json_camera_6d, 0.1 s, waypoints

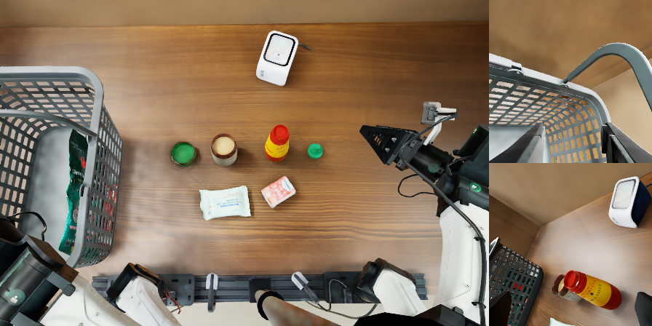R 260 -63 704, -71 -55 45, 58 -8 81, 90. L -439 41 520, -79 -40 46, 19 -88 -44, 36. Camera 908, 0 -31 -95
{"right": {"position": [0.260, -0.063, 0.704], "rotation": [0.409, -0.834, -0.370, 0.578, -0.077, 0.813], "gripper": 0.090}, "left": {"position": [-0.439, 0.041, 0.520], "rotation": [-0.584, 0.262, -0.768, 0.186, -0.878, -0.441], "gripper": 0.036}}

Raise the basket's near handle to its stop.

{"right": {"position": [0.260, -0.063, 0.703], "rotation": [0.408, -0.832, -0.377, 0.583, -0.080, 0.809], "gripper": 0.090}, "left": {"position": [-0.450, 0.066, 0.508], "rotation": [-0.682, 0.149, -0.716, 0.114, -0.945, -0.305], "gripper": 0.036}}
